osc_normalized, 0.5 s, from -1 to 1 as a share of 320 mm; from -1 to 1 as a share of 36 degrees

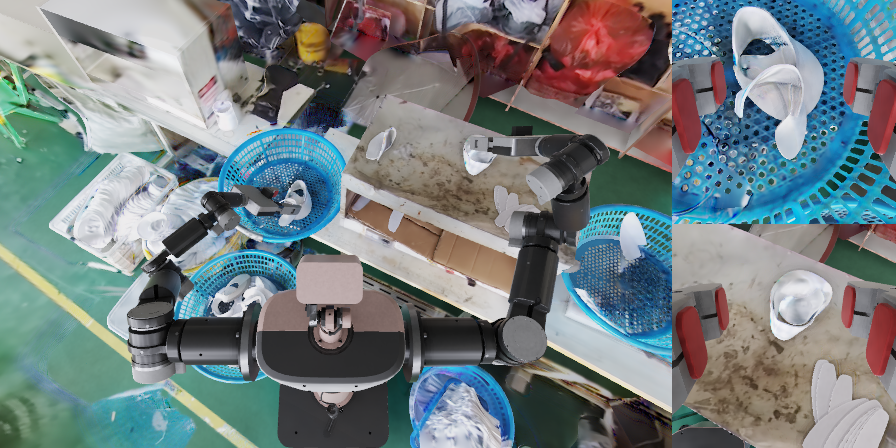R 545 -462 197, 67 0 -74, 0 -100 0, 106. L 630 190 -258, 47 -44 -77, -67 -74 1, 106. Camera -165 -9 1028, 47 0 -88, 0 -100 0

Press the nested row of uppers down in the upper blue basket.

[0.000, 0.000, 0.000, 0.000, 0.000, 0.000, -0.99, 0.078, 0.012, 0.017, -0.005, -0.096, 0.173, -0.99]
